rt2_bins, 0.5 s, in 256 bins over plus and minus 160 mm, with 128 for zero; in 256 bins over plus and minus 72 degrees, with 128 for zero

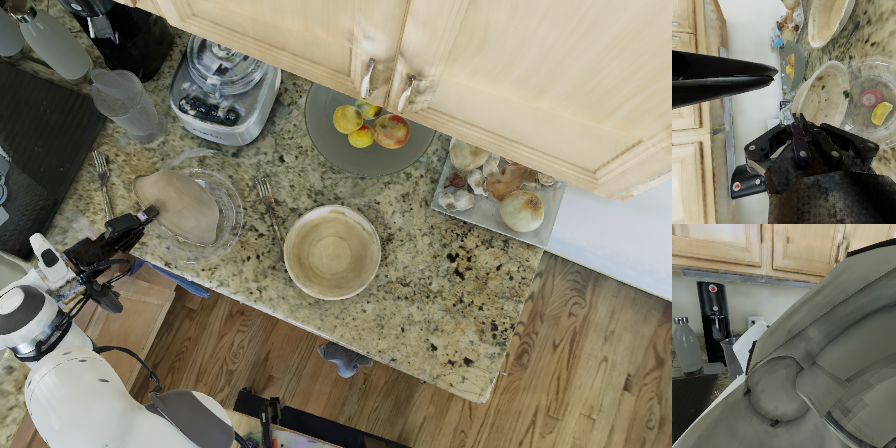R 462 478 217, 85 -49 -21, -18 10 -98, 7. Camera 338 79 1317, 19 5 -98, 30 -95 1

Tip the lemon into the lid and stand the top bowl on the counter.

0 150 77 151 146 152 123 254
